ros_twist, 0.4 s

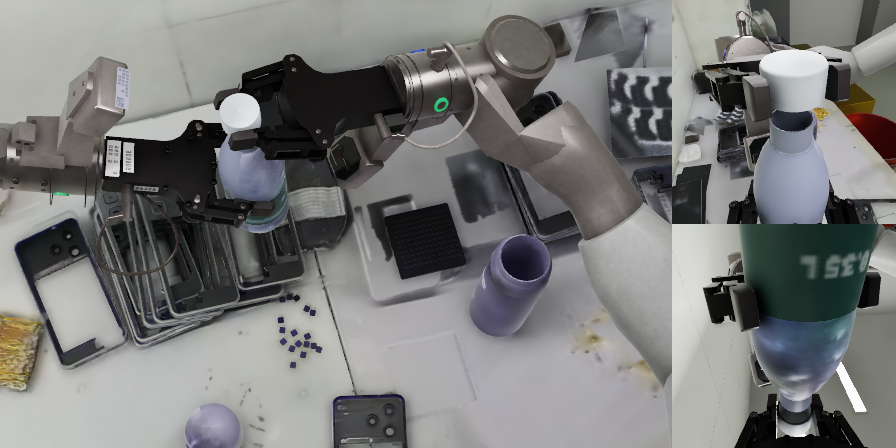R 469 5 404, -9 95 29, -100 -9 0, 31. L 469 -4 293, -22 -94 -26, -97 23 -1, 55. Camera 101 23 1061, 37 -10 -93, -26 -97 0

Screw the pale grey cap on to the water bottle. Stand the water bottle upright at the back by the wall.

right_twist: {linear: {x: 0.000, y: -0.002, z: 0.000}, angular: {x: 0.00, y: 0.00, z: 0.00}}
right_gripper: {position: 0.000}
left_twist: {linear: {x: -0.001, y: -0.002, z: 0.001}, angular: {x: -0.01, y: 0.00, z: 0.00}}
left_gripper: {position: 0.014}
